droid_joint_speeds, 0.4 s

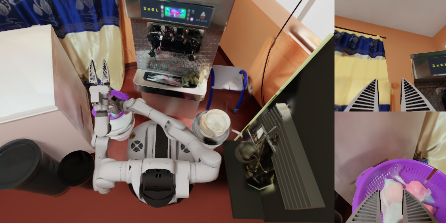R joints -26 20 -64 -50 40 -45 5, 557 410 -142, 34 69 -64, 90 -45 0, 48. L joints 94 16 -21 -161 -26 27 12, 490 315 386, 81 6 58, 8 -100 0, 50. Camera -183 -23 1053, 51 -1 -86, 1 -100 2

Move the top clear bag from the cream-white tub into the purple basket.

[-0.06, 0.07, -0.10, 0.32, -0.08, 0.28, 0.12, 0.96, 0.00, 0.00, 0.00, 0.00, 0.00, 0.00, 0.00, 0.58]
